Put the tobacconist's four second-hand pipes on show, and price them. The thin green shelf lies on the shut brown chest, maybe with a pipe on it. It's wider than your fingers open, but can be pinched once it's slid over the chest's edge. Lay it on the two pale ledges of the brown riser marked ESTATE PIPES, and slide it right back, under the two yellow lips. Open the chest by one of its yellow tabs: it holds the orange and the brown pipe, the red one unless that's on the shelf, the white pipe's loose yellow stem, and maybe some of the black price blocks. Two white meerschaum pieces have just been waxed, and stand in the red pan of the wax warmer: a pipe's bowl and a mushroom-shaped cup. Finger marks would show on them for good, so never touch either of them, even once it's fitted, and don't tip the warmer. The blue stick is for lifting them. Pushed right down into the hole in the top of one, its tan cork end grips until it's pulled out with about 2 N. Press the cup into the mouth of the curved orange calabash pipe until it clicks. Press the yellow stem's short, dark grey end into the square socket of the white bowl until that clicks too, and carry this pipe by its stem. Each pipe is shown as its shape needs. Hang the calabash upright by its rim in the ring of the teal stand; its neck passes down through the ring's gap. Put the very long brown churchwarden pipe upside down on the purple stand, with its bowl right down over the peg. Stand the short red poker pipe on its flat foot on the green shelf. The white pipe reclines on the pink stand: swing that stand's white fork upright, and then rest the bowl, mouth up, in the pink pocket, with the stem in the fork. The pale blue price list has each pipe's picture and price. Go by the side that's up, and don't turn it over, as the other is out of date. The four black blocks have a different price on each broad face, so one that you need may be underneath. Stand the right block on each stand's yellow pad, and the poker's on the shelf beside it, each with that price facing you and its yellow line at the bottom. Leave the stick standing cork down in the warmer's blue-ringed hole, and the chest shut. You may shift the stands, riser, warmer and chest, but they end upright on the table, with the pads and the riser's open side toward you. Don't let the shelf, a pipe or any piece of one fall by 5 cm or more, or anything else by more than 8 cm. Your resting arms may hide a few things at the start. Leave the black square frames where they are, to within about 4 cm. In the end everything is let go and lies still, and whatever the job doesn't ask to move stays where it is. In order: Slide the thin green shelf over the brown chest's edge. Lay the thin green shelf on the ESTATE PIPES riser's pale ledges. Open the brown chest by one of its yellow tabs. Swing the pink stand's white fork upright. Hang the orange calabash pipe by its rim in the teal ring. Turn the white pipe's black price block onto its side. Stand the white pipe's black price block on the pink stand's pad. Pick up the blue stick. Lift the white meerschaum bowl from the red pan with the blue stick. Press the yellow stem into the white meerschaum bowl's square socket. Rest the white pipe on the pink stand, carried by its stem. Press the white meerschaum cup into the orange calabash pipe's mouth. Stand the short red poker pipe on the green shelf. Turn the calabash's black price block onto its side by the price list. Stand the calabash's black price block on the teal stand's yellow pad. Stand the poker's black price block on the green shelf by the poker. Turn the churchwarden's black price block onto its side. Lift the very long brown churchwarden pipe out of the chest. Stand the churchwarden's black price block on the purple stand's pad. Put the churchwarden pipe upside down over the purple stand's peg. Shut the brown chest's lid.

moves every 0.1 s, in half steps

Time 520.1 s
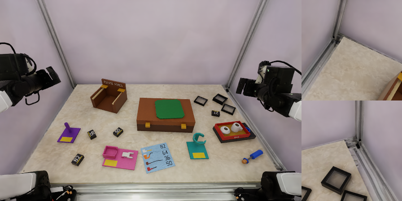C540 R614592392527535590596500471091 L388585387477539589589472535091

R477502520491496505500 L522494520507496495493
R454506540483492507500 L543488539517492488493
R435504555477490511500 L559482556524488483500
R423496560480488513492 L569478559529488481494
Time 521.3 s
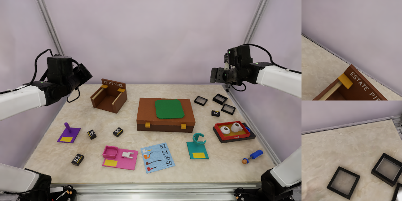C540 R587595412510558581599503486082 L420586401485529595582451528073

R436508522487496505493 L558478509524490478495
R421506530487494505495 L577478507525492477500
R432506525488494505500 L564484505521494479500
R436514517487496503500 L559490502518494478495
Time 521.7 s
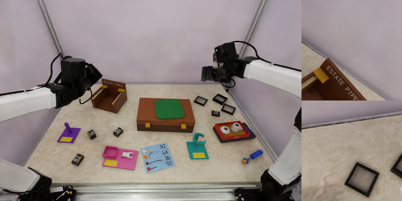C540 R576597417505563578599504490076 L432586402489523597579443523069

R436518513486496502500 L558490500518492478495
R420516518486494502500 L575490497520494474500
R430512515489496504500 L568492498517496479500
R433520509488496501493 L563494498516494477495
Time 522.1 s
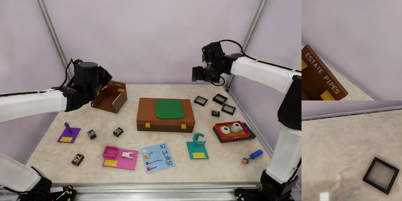C540 R566600420502568573600504494076 L443587401492520598574435519065

R436524504487498500493 L560490496516492477495
R422524508487496500495 L576490495518494473500
R433520505488496501500 L565488494516496477500
R434526499487496498500 L563484498517496475495
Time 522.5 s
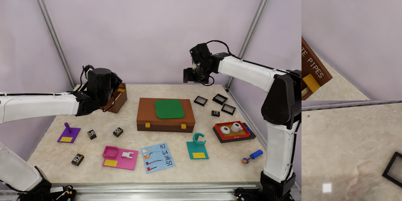C540 R554605421499573568600504498070 L455591400495517598568429516059

R436528495487498498500 L563478498518494473495
R423528498489496499500 L580478497520496469500
R436524495489496499500 L569476496518496473500
R436532489488496496493 L567478495518496473494
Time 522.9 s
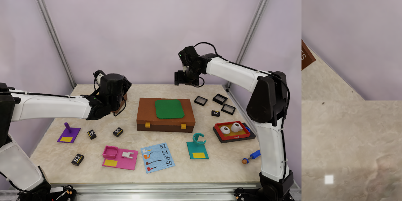C540 R543610422497577564600503501068 L467593398498514599562423513055

R437532487488498496493 L566478497517494470494
R427534486490496497495 L580482495518496469500
R438530485490496497500 L569482496515498474500
R442536478488496496500 L565488490513498473500
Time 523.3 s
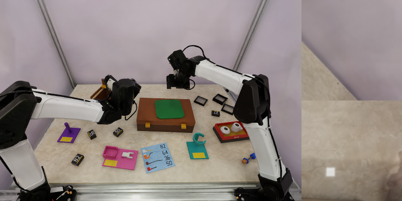C540 R533616420495580560600502505063 L478596397500511599555417509050

R443536476489498495500 L563490486514496471500
R434540476490498497500 L578494483513496469500
R443534476491498496500 L565494485511498474500
R466524479493500496500 L563500482511498474492
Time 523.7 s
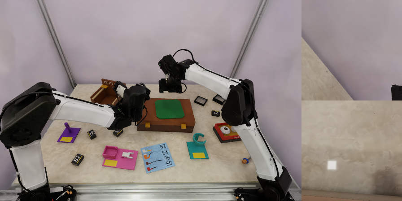C540 R523622418494583556600502508063 L489599394503508600548413506049

R491508487 L557498479511496472492
R506494496 L570504472511496470495
R506490501 L562502473509498473500
R506490501 L560506469509498473500
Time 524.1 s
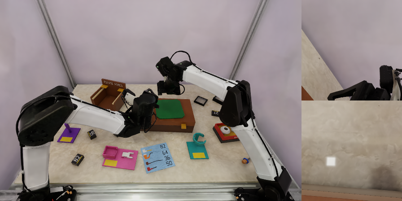C540 R522623417495584555600501508063 L498603390505506600541409503043

R506490501 L553506468507496472500
R504490502 L562512464508496470500
R504490502 L554510467506498474500
R503490504 L552514463506498474493
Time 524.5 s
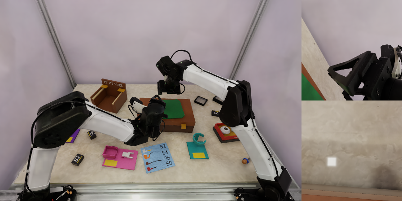C540 R522622416495583555600502507063 L508609384507504600532405501042

R504498502 L548516461506498474493
R504500502 L555520456506498470495
L548516461505498476500
L546520456503500475500
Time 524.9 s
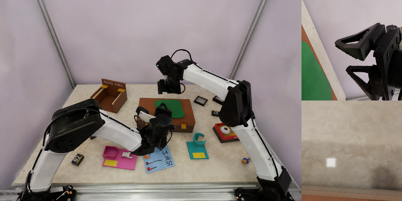C540 R522622417495583555600501507063 L515615378509502600524403500036

L543520454503498475500
R500504500 L548528448504498473500
R500506500 L543526454502500479500
R500504500 L541532449501500480493
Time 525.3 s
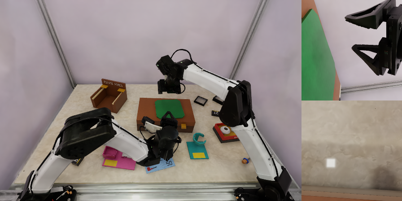C540 R523621417496583556600501506063 L522621371512501599517401499035

R500504500 L536530449502500479493
R500504500 L538532445501500476495
R500504500 L534530450502500479500
R500504500 L528528452500500482500
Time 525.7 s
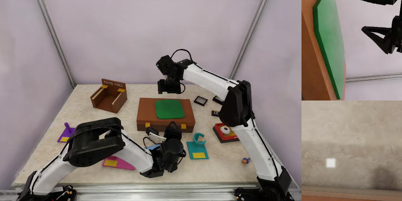C540 R523621417496583556600501506063 L527628363514500599510401499029

R500504500 L521518461500498482500
R498504499 L519514467500498482500
R498504499 L517514470501498485500
R498504499 L516514472500498487500
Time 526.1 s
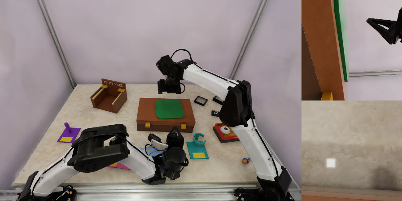C540 R523621417496583556600501506063 L529631358515500599504400499029

R500504500 L513512478501498489500
R500504500 L512508479500498491500
R500504500 L512506481500498491500
R500504500 L512506481499498493500
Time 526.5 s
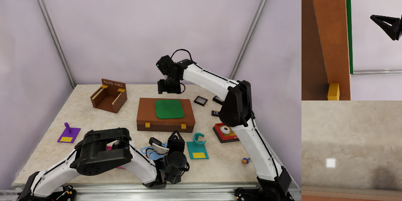C540 R523621417496583556600501506063 L530633355515499599502400499029

R500504500 L512506481499498493500
L511506483
L509504487
L507502490
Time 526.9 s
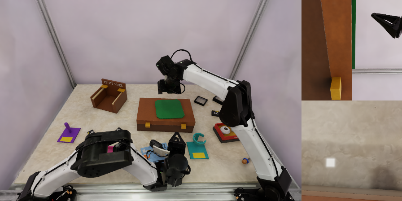C540 R523622417496583555600501506063 L531634354516499599500400499029

L505500494
L507500495
L505500494
L503502495
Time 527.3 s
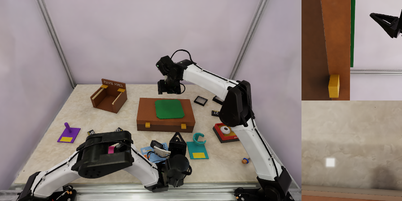C540 R523622417496583555600501506063 L532634353515499599498400499029

L499504497
L499504502
L499504502
L501504503
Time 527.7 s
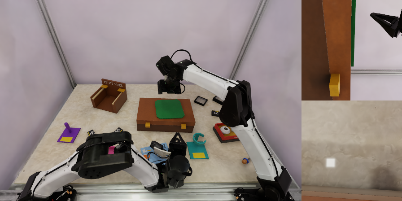C540 R523622417496583555600501506063 L531634353515499599498400499029

hold
hold
hold
hold
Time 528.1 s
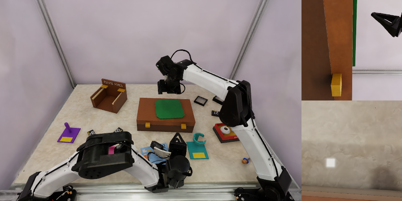C540 R523622417496583555600501506063 L532634353515499599499400499029

hold
R496514503502498501500 L503498526
R492530507504498504500 L506496552502500501500
R496544504504498502500 L509496567
R496532503504498504500 L507498577
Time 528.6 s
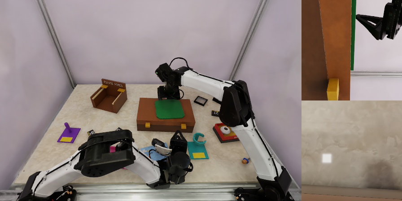C540 R523632416498585553600499506063 L532634358513499599497400499029

R491492509510498507500 L505500558
R496488503506498505500 L508500542501504507500
R501492494 L514500531501506507500
R504496493 L513500533499506506500
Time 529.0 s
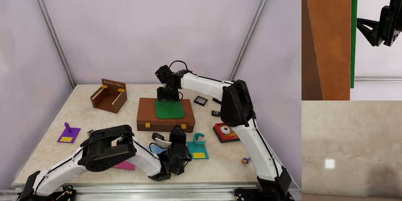C540 R522634418496583556600501506063 L533634364513499599498400499029

R503500490 L512500535500506504500
R503502490 L506500534
R503502490 L504500533
R503502490 L505502527
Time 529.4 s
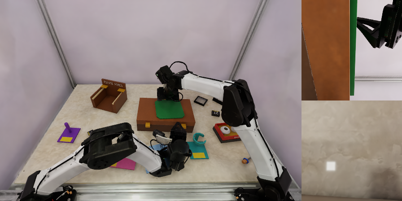C540 R522633418495582557600501506063 L534633368513499599498400499029

R503502490495496497500 L506502525
R504502488495496497500 L506500525
R504502488494496499500 L505500518
R504502488494498499500 L504498511
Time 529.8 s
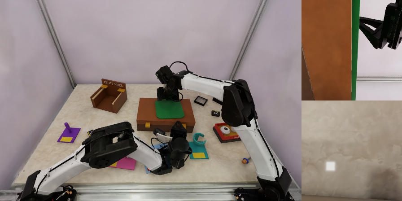C540 R522634418495582558600501506063 L535634370514499599499400499029

R503502490494498499500 L504498506
R503502490 L504498506
R503502490 L504496506
R503502490 L502496505
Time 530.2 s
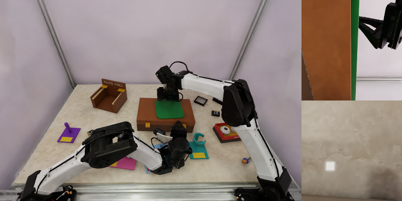C540 R522634418495582558600501507063 L535634370514499599499400499029

R503502490 L502498505
R502500492 L502498505
R502500492 L500498504
R501500494 L497498505
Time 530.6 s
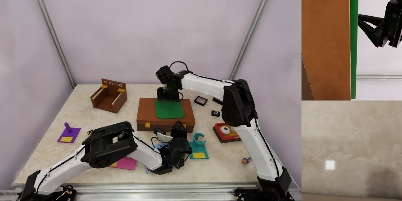C540 R522634417495582557600501507063 L535634370515499599500400499029

R502500496 L498498504
hold
hold
R500506496
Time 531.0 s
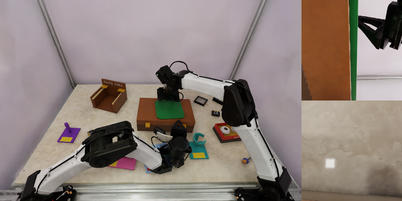C540 R522634417495583556600501508063 L535634371515499599500400499029

R501510494
R501510489
R505510485
R504510478
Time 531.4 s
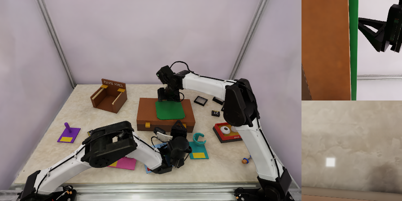C540 R523633416495583555600501508062 L535634371515499599500400499029

R503512470
R500512464
R496512462
R494514463
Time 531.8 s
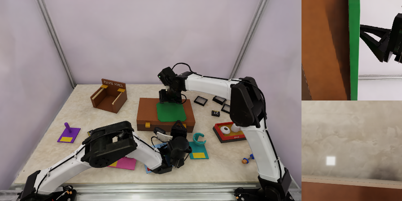C540 R525633411495583555600502507062 L535634371515499599500400499029

R493516465
R493516470
R492518476
R491518478
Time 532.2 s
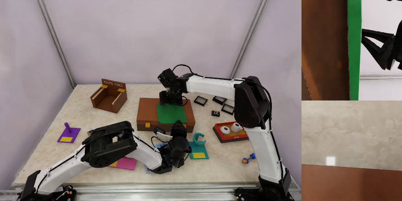C540 R525633408495583556600502507062 L535634371515499599500400499029

R491518478
R492518471
R493518470
R492520476
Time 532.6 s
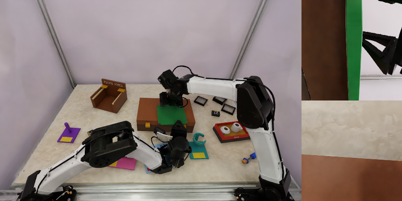C540 R525632406495582556600501507062 L535634371515499599500400499029

R491520482
R490520488
R490520488
R490520488
R490520488
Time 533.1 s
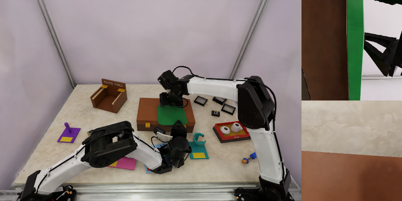C540 R525632405496582557600501507062 L535634371515499599500400499029

R490518488
R492518489
R492518489
R492518489
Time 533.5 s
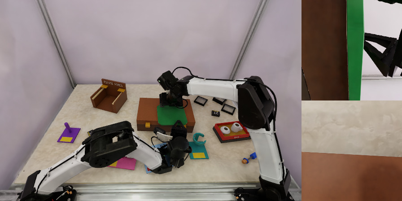C540 R525632405496581558600501505062 L535634371515499599500400499029

R492518489
R492518489
R492518489
R492518489
R492518489
R492518489
R492518489 L502500505500502500500
R492518489 L504500511500504500500
R492518489 L505500516500506500500
R492518489 L505500518500506500500
R492518489 L503500517
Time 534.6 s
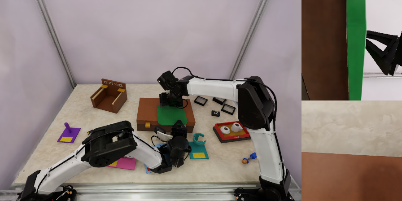C540 R525632405496581558600501505062 L536634372517499599500400499029

R492518489496498500500 L500500513
R492518489 L502500510
R492518489496498500500 L501500507
R492518489494496499500 L501500507
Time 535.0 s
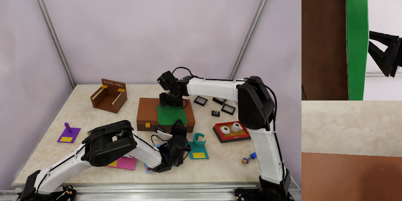C540 R525632405497581558600501505062 L536634372518499598500400499029

R492518489494496499500 L499500506
R492518489494496499500 L499500506
R492518489494496499500 L500500504
R492518489494496499500
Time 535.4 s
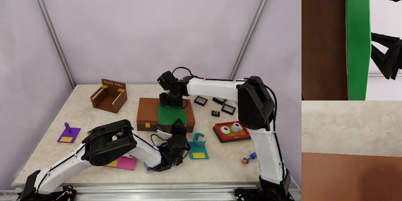C540 R525632405497581558600501505062 L536634373518499598500400499029

R492518489494496499500
R492518489494496499500
R492518489494496499500
R492518489494496499500
R497506496496498498500 L502498501500500500494
R504494504 L502500501500500500494
R504470506 L502498501501500498488
R503450508 L500498500501500498488
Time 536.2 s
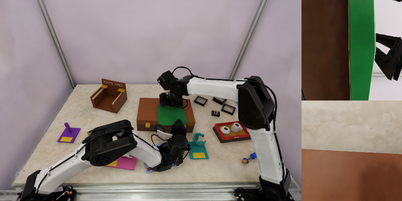C540 R525632403497583555600500506062 L536634373518499598500400499018

R502442514 L500498500500500500488
R499430529509502500500 L498496499500500500492
R495424542516502503500 L498496499500500500493
R493426546518504504500 L497500501499500502495
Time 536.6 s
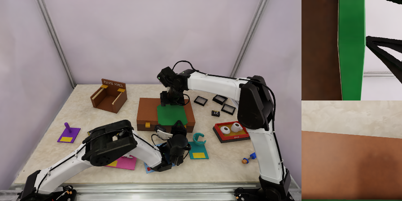C540 R526628400498587549600498508062 L536633373518499598499400499005

R492430547520504505500 L498502499499500502495
R494436548520504505500 L497502501500500500495
R495440547521504506500 L497502501500500500495
R494438548521504506500 L497502501500500500504
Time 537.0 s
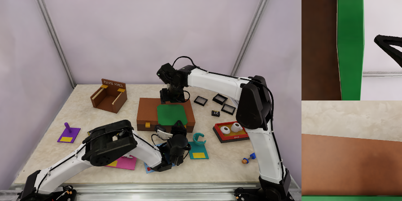C540 R526625400498587549600498508062 L536633373518499598499400499005

R493436550523504507500
R491432554522504509500
R492440552523504507500 L498502499
R493448550523504507500 L498502499
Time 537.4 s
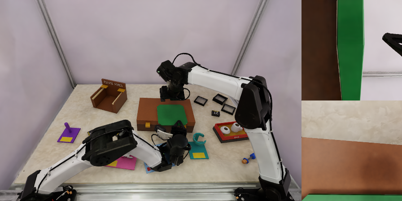C540 R525622401498587549600498508062 L536633373518499598499400499005

R497456547521504506500 L498502499
R497458547521504506500
R497456547523504507500
R496456549523504507500 L498502499
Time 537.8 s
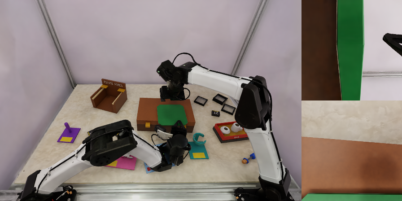C540 R525622401498587549600498508062 L536633373518498598499400499005

R496458549523504507500 L497502501
R494460544521504506500
R497472532516502503500
R503488521509502500500
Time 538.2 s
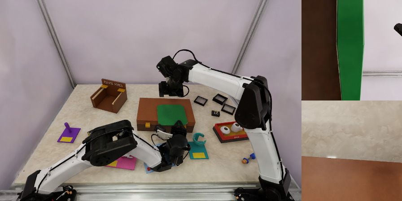C540 R523617405495583556600501507062 L536633373519498598499400498005

R505500512
R506504505
R503504499
hold
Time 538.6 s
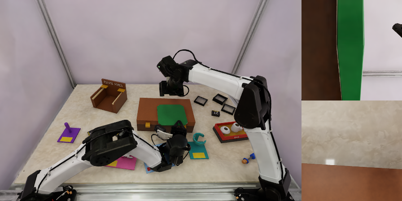C540 R524617407496582557600500506062 L536633373519498598499400498005

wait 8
L500480500500502500500
L500458500500504500500
L472452506499508497500
L449444513500510496500
L446442514501510494500
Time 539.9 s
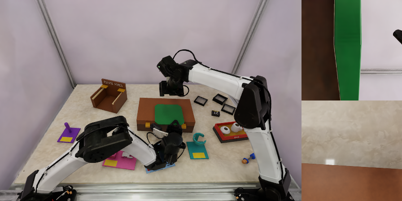C540 R524617407496582557600500506062 L532633373522501597501400501005

L439440519504510491500
L434442525505510489500
L436444522506510487500
L437442518506512487500
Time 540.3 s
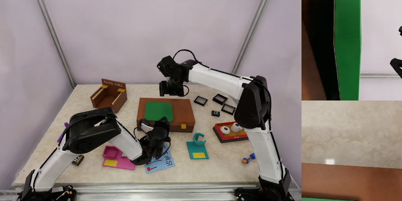C540 R524617407496582557600500506062 L518632378525505597503400504005

L442440514508514488500
L449442508508516488500
L444440515508514488500
L444440515508516488500
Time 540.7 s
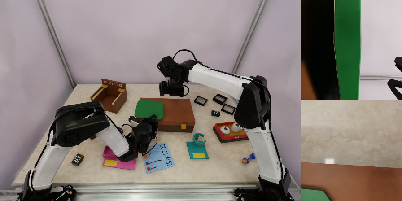C540 R524617407496582557600500506062 L505631381529507595504400506005

L450440511510516489500
L447440512510516489500
L446438514510518489500
L454438508512518490500
